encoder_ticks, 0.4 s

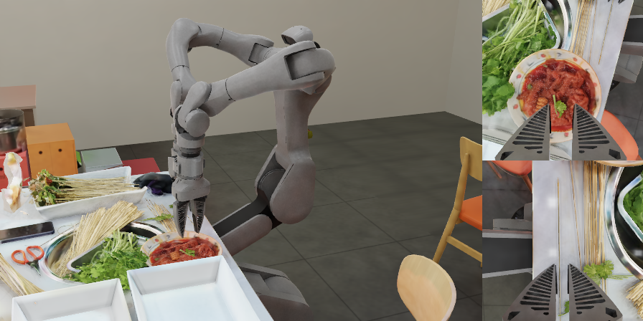R joints 27 -9 -125 -108 92 -54 9, 114 1 40, 0 0 -100, 100 8 0, 20. L joints -52 65 150 -121 -50 51 -42, 167 301 111, 3 -8 -100, -95 -30 0, 41. Base. Camera 438 1677 831, -28 -90 -34, -96 30 0
2358,1941,626,815,3096,1428,2154,20,1459,2789,3759,670,1477,2627,1568,41,0,0,2048

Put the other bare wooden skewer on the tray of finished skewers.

2345,1951,627,820,3106,1428,2136,22,1459,2789,3759,670,1477,2627,1568,43,0,0,2048
